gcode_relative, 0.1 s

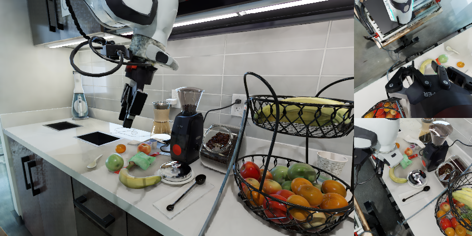R 326 -107 268, -20 24 -95, 53 84 11, 58. Camera 2 -464 381, 84 50 -22, 51 -86 3

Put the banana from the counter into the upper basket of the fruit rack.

G91 G1 X6.6 Y2.3 Z-10.8 A-0.2 B0.5 C-3.3 S58.5
